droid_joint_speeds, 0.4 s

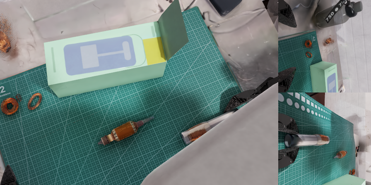R joints 27 -46 2 -97 -10 -23 74, 201 -198 20, -6 87 -50, 100 7 0, 31. L joints 57 8 49 -160 27 48 -33, 266 341 184, 78 -21 -59, -27 -96 -1, 92. Camera 152 64 826, 23 -8 -97, -33 -94 0

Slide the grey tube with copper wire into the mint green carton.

[-0.09, -0.09, -0.07, -0.12, -0.14, 0.23, 0.06, 1.00, 0.00, 0.00, 0.00, 0.00, 0.00, 0.00, 0.00, 0.00]
